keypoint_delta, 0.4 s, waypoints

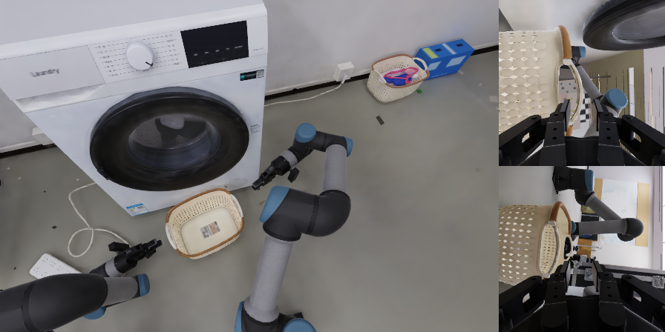R 31 980 495, -76 6 -64, 3 -99 -12, 28. L -363 1046 274, 85 -29 43, -26 -96 -13, 28. Camera 1196, 0 86 51, 100 0 0

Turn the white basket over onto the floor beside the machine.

R471611455484409514504421537 L500500500501505501499496499
